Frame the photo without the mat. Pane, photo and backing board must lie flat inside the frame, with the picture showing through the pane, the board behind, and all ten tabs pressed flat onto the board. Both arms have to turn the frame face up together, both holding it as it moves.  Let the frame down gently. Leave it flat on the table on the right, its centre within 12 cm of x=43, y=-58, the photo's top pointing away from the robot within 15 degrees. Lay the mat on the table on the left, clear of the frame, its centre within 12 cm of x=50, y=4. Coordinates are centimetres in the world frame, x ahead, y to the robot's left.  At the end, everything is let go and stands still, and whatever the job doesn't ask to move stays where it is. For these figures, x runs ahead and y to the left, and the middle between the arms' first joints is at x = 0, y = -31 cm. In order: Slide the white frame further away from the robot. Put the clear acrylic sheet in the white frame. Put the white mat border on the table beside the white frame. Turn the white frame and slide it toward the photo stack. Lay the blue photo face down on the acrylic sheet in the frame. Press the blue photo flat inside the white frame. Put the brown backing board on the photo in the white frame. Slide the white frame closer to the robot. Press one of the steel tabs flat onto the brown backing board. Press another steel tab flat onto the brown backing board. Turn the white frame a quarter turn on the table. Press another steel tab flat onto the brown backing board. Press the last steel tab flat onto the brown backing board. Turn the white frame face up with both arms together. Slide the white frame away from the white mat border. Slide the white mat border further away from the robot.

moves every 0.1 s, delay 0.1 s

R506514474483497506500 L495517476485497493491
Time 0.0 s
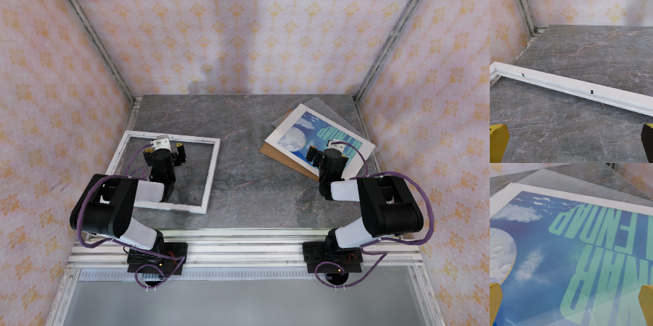C561 R584697377527543586595505468093 L419692378469533589595509530094

R513527448465495511500 L490533452470495487491
R527526439464498519500 L485530436464488478485
R532525442467502524500 L480526429462483472490
R535532453474507522500 L481523434463478469486
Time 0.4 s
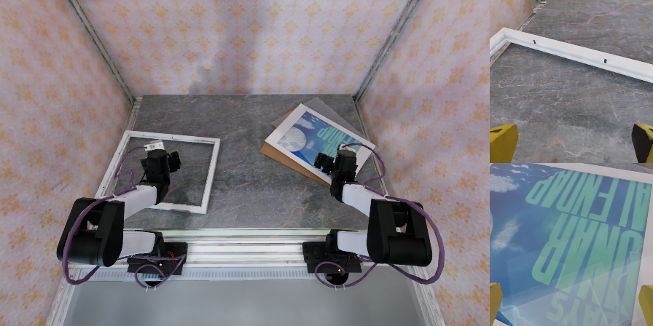C561 R593700365523563574593509464093 L416695367468553579594504535078

R535532462481510519500 L484515440467475469490
R519521478489505512500 L488512443470472470486
R506510492495500507500 L489510445472470471491
R497499502499497503500 L490507447474468472489
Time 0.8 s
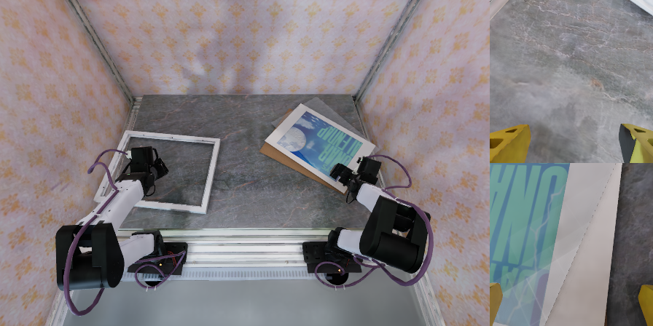C561 R605710353519580557584517448093 L408698350471583548579492561058

R497495505501496501500 L490506451475466473493
R499495504 L492508453476465474500
R500495504 L493507454477464474500
R500495504 L493506459479465476500
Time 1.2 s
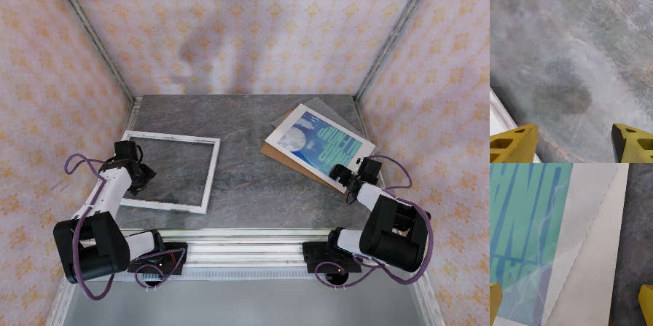C561 R604709353517580558585518451093 L403699341479595524554491584052

R500496503 L492505464481465478500
L492508466486470483500
L490511466490475488500
L496507474493484492500
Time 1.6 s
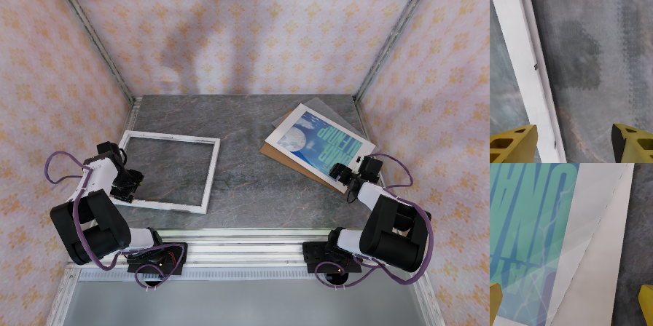C561 R604708354516580558586518452093 L397701332491599505521497598052

L503506481494491494500
L510505485494497494500
L511505486494498494500
L511505486494499495500
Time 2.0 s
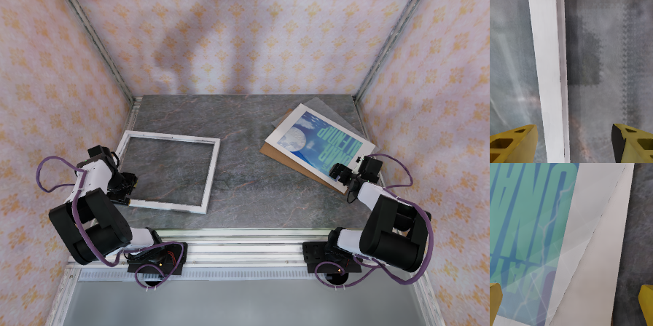C561 R604709354516580558586518452093 L394702330492600504512497599052

L511505486494499495500
L509504488494499495500
L506502491496499497500
L503501495497499498500
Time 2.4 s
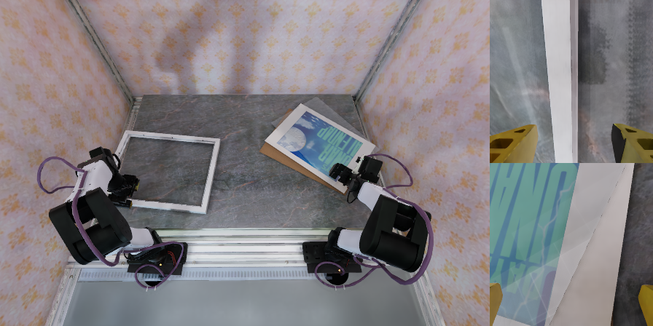C561 R604709354516580558586518452093 L396703328495600500511501599052

L501500498
hold
hold
L499499502
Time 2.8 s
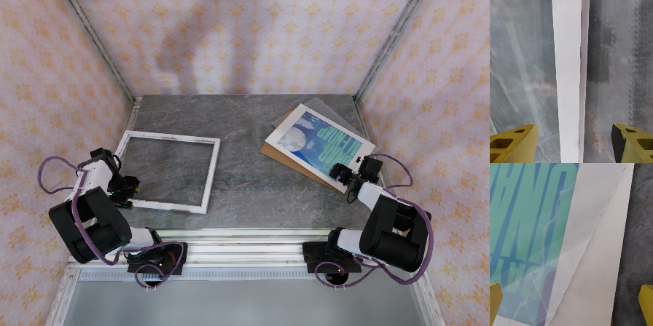C561 R604709354516580558586518452093 L397703326497600497510503599052

L499499502
L499499502
L499499502
L499499502
L499499502
L499499502
L497507504502501501500
L496515507503501502500
L497518506503501502500
L498518504502501502500
L498515503
L498513502502501501500
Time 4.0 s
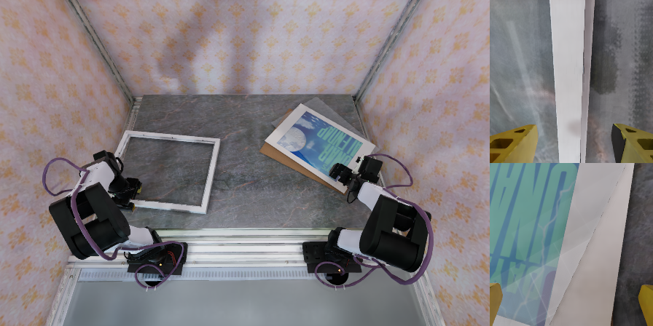C561 R604709354516580558586518452093 L397707326497600497510504599052

L499510502
L499507502
L499505503
L499505503
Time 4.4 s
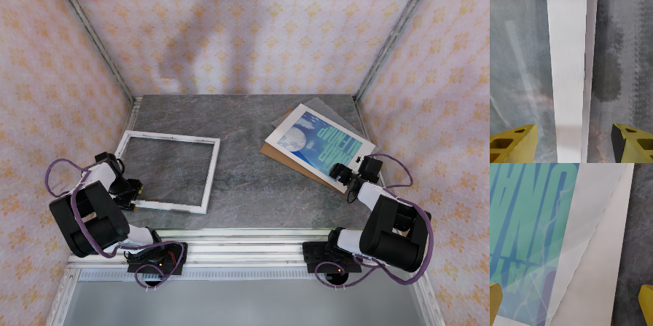C561 R604708354516580558586518452093 L397709326497600497510504599052

L499504502
L499504502
L499503501
L499502502
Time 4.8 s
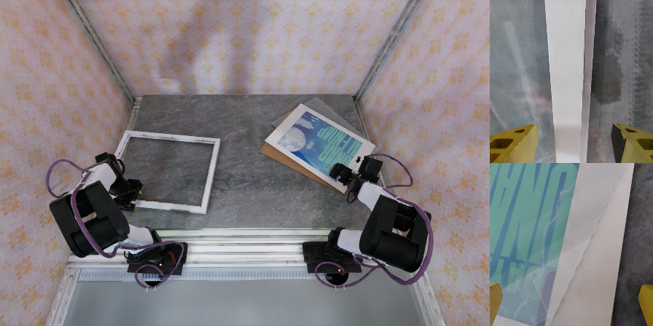C561 R604708354516580558586518452093 L397710326497600497510503599052

L499501501
hold
hold
hold
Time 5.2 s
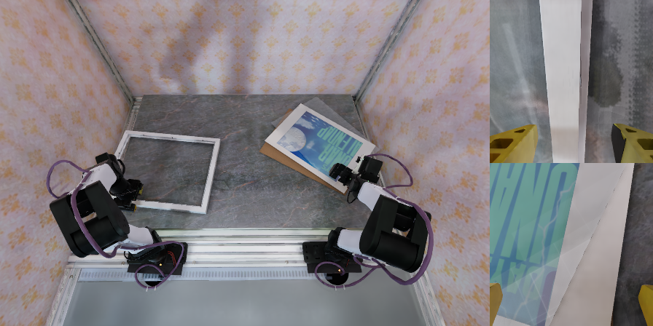C561 R604708354516580558586518452093 L397710327496600499510502599052

L500500500499500500460
L500500500499500500460
L500500500499500500467
L500499500500500500483
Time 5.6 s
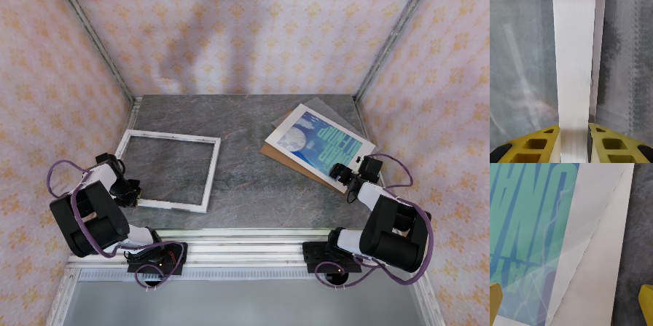C561 R604708354516580558586518452093 L397710327496600498511502599017

L500499500500500500483
L500499500500500500483
R493507489491499504500 L500498500500499500490
R486514477482497509500 L501496499500498499490
R485513476480497511500 L502495511500495500490
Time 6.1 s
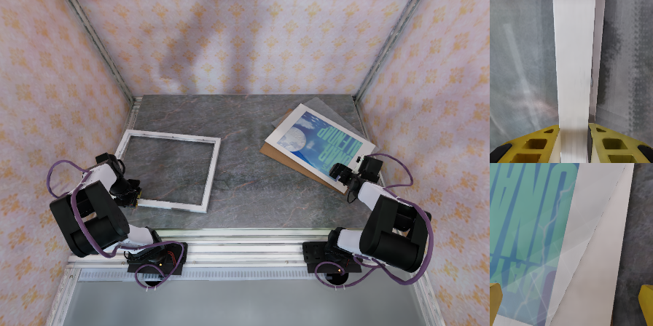C561 R604708354515581557586518452093 L397710327496600498511502599017

R485514476480497511500 L504494522500493500490
R488518482486497508500 L506494539500491500490
R491523488490498505500 L508494549500491500490
R492523489492499504500 L509494553500490500490
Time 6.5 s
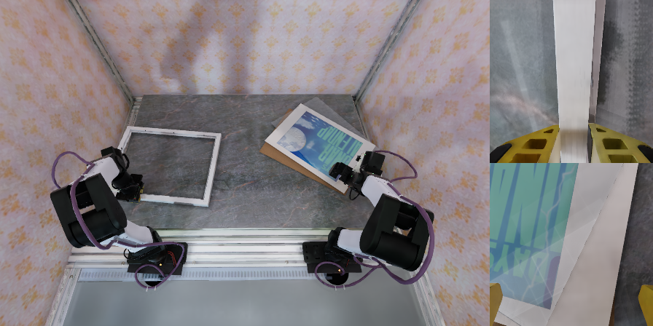C561 R602708352510587549585518451093 L399710334497600497509503600018

R493519490493500503500 L510494553500490500490
R488515495494502503500 L509494553500489500490
R483515499495503502500 L509494552499489500490
R477515500495506503500 L509495552499490500490
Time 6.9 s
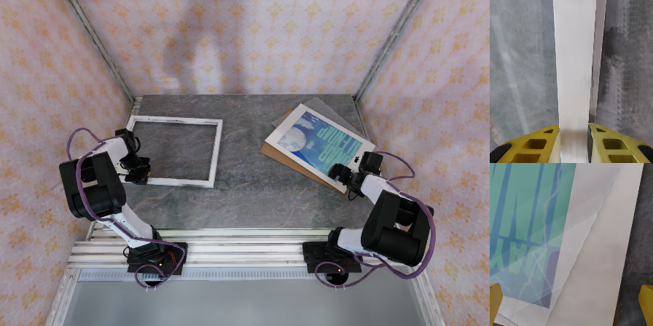C561 R599710352507588546585519451093 L402710354498600497504503600018

R479513499496511502500 L509495552499490501490
R476512499496514502500 L509495549499491501490
R471511499496516501500 L509495547499491501490
R468511500496516501500 L506498539500493501490
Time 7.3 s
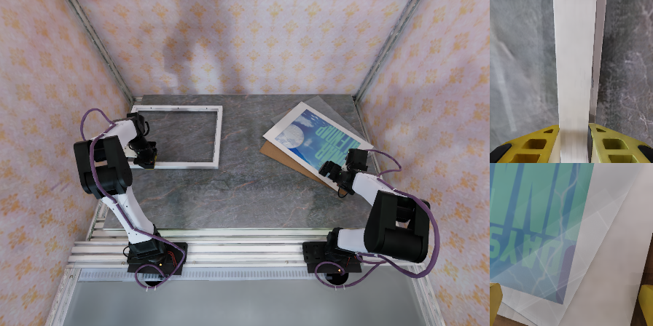C561 R590710354508589545582519447093 L406710372498600497499503600018

R468511502496517501500 L504500532500494501490
R469510504496517501500 L501499517500496501490
R469510505496517501500 L500499510500497501490
R469510504495516500500 L500499504500497501490
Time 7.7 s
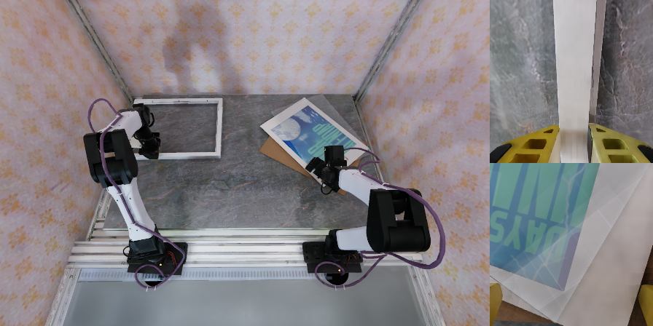C561 R579710358511589545578521441093 L407710379498600498497502600018

R471511503495515499500 L500499504500497501490
R476511502494512498500 L500499501499497501530
R480512500494510498500 L500499499498497501530
R492513493492506497500 L501488499498499501524
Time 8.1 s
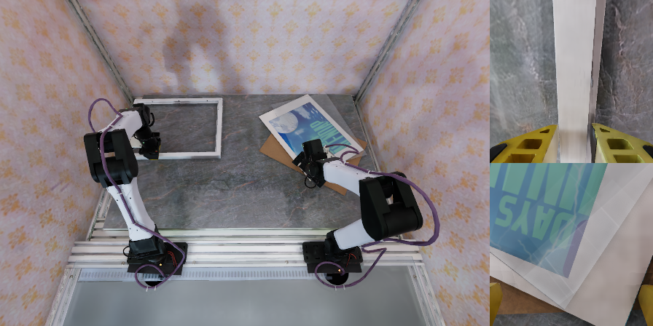C561 R566710364513589544572522434093 L407710380498600498496502600046

R499515487491503497500 L501477499498502501500
R511504474489500495500 L508471501501514502492
R517492465488497495500 L515470501504527502492
R523486474484489493500 L524470498507540504486
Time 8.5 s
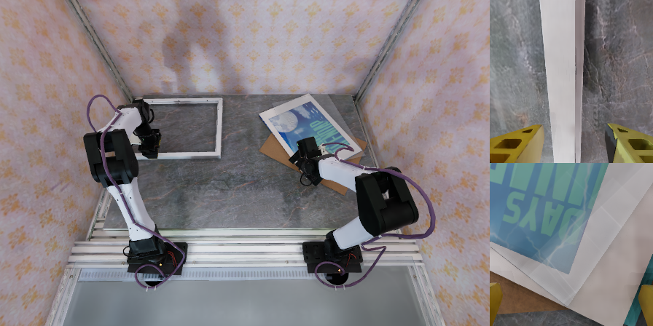C561 R564709363513589543571521433093 L408707381498600499501501600041

R525485489482480493500 L528465498511548504490
R531494505477467493500 L530466497513552505486
R533504510472455494500 L530470501515553506491
R534514510471447496500 L530476502515553507487
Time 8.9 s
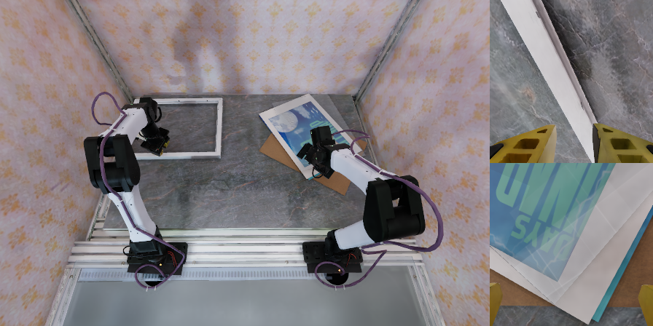C561 R573700367511592539582514444093 L416700379496600507543496590023

R532518508473444500500 L532478503515553507491
R528517507478442504500 L532477504516553508489
R526515507482442508500 L533476506517552508494
R523514507488442511500 L533475506518552509492
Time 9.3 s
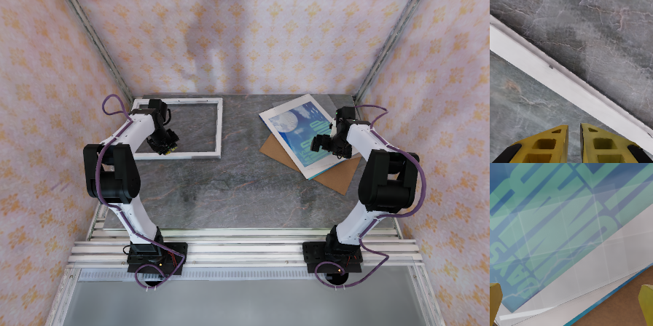C561 R587699379499596526599505484093 L426697377497599516582493557006

R521514506491443513500 L534475506519552509500
R519514505495444515500 L534476504519551509500
R518514506499445517500 L534476503518549509500
R517517507502449517500 L535476502516540507500
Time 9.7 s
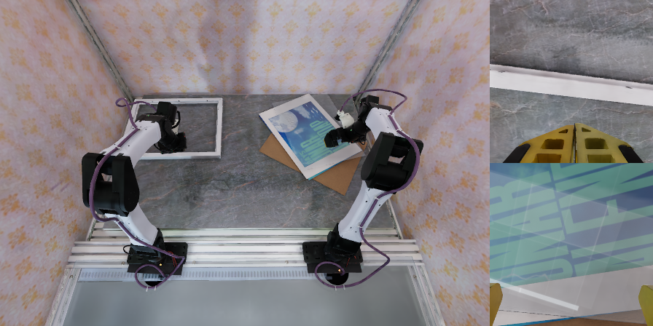C561 R601699390482596522594510533093 L435694375501596527599496511000

R517519506504453517500 L537475502514532504500
R518528508502467514500 L527479503511521501500
R519535510499480511500 L515483504509512500500
R506533498495489510500 L505485505508506499500
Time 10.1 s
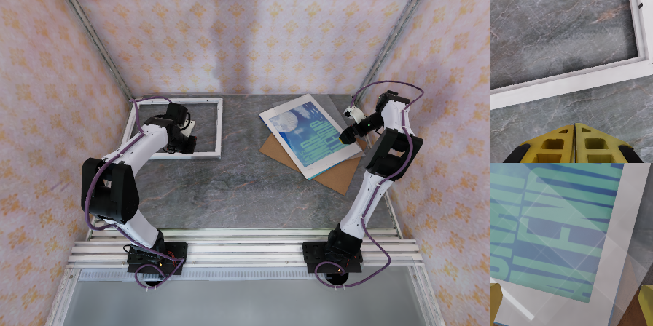C561 R614701401469592525575507566093 L444691374505594532598501481000

R494527488492494509500 L503486505508504498500
R485519480490496509500 L502486506508502498500
R485516482491497509500 L502486506508502498500
R486516482491498509500 L503487505507502498500
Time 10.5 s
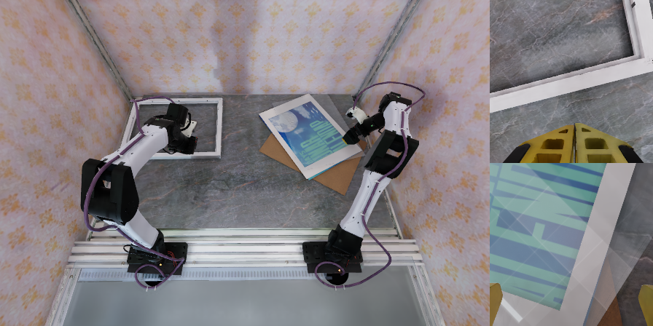C561 R617704404467591525571507570093 L445690375506594534597502478000

R486516483491498508500 L502492504504501498500
R488516484491498507500 L501498502
R491515486492499506500
R493512490494500504500
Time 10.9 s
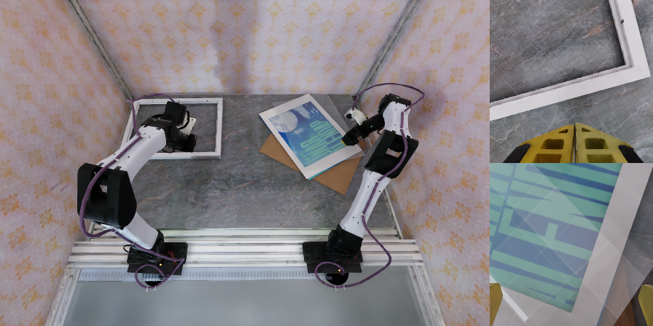C561 R615707401462590519569514571093 L446687376509592539597501476000

R496506494497500502500
R499501498 L500502499
hold
R501497501
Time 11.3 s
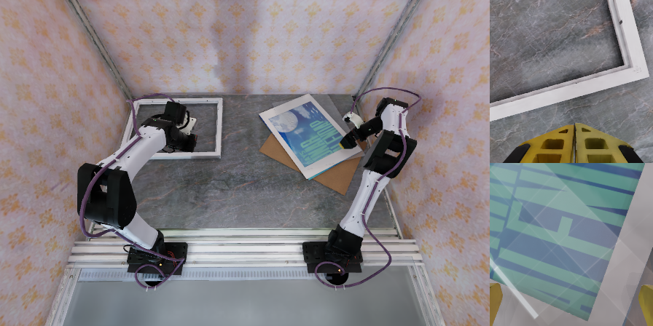C561 R614709399460590516569518571093 L446687376509592539597501476000

R501498501
R501498501
R501498501
R501498501
R501498501
R501498501
R501498501
R506492500504515494500
R511487498507531489500
R508482482507546488500
R509480478509556486500
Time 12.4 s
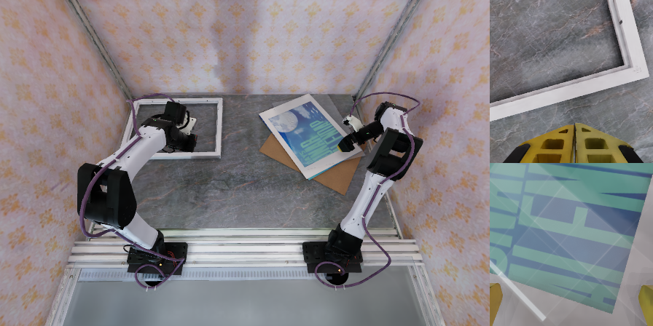C561 R611709393463591519577518561093 L446687376509592539597501476000

R509478476514560487500
R509476478518561489500
R507476480522560492500
R507476480525559495500
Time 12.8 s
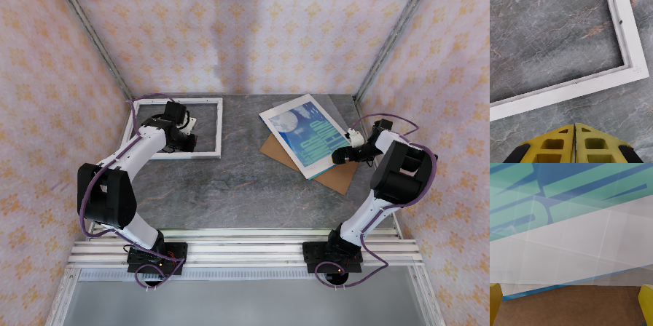C561 R606708373484594532598512514093 L446687376509592539597501476000

R506478478528557498500
R504478476530554500500
R501488474526541500500
R499497472520529499500
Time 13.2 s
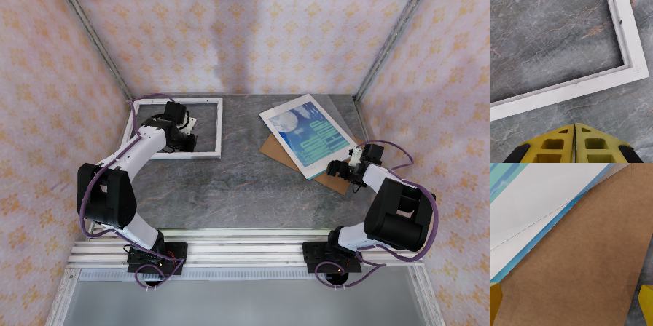C561 R600709355503588547594513468093 L446687376509592539597501476000

R505494489515519497500
R510489505512512496500
R513484516511509495500
R513485516509507495500
